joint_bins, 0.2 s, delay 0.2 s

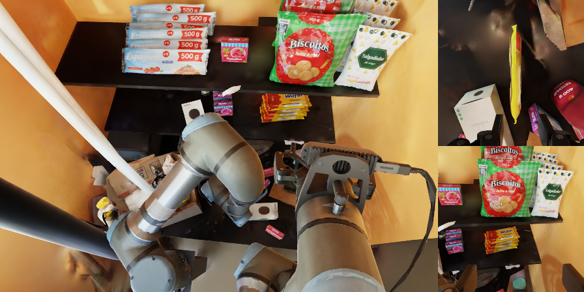R joints 68 -147 109 -105 -81 -14, 273 -145 1024, 80 -17 -58, -13 -99 11, 88. L joints 46 -32 127 -188 -97 -127, 393 -14 211, -1 -10 -99, 99 -13 0, 39. Camera 82 0 1462, 39 8 -92, 9 -99 -5

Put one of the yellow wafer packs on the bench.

done
